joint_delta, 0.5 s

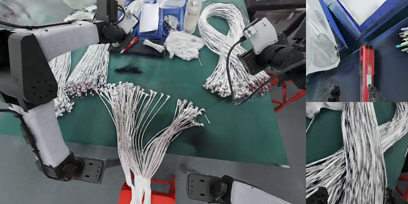R joints -12 87 65 -18 -14 -50, 437 -313 183, 77 7 -63, 47 -74 49, 51. L joints -10 128 100 -14 -2 32, 600 158 92, 73 -10 -67, -48 -77 -41, 27. Camera 86 -56 522, 38 10 -92, 12 -99 -6

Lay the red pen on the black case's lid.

R500500500500500500501 L503231316382505500501
